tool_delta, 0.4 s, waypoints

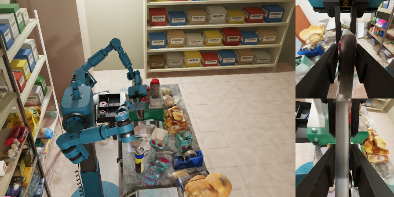R -76 1230 1609, 17 65 74, 98 -20 -5, 17. L -75 1226 1652, 2 34 -94, -98 19 5, 22. Camera 1530, 0 58 81, 100 0 0

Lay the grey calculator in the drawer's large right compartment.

R500500500500500500535 L500500500500500500478
